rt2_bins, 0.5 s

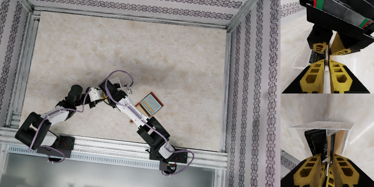R 289 38 64, 26 29 -92, -87 -36 -35, 20. L 274 71 65, 37 -80 -48, -91 -41 -2, 7. Camera 55 -150 1451, 18 2 -98, 11 -99 0

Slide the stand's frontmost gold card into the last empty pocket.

0 128 119 142 128 128 128 200 128 129 128 128 128 128 255
